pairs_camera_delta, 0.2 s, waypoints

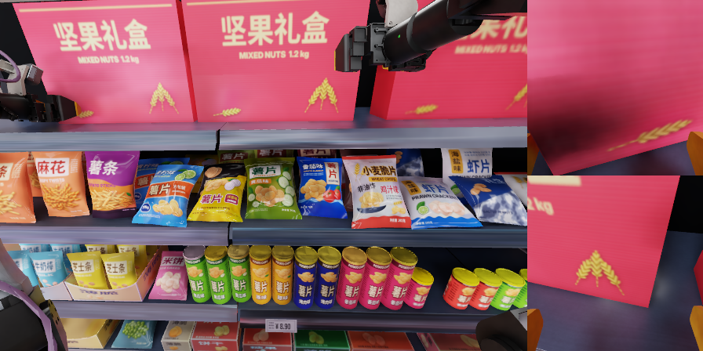R 202 -225 447, -20 -16 97, 98 -10 18, 93. L -542 -180 607, 31 -22 93, 95 8 -30, 93. Camera 111, -2 -91 -40

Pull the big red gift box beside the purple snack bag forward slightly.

R: position x=+0 y=+0 z=+0 | L: position x=-2 y=+1 z=+0 rotation rx=-0.1 ry=-0.4 rz=+0.0
